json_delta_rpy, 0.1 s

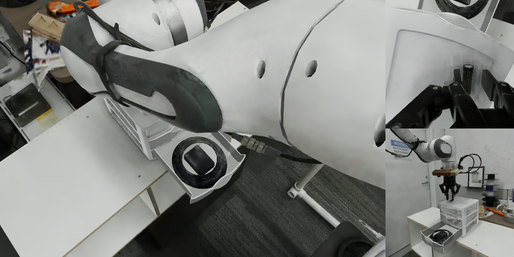R 665 -39 198, -1 0 -100, -29 96 0, 33. Camera 315 141 786, 35 -30 -89, -65 -76 0

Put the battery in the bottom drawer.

{}
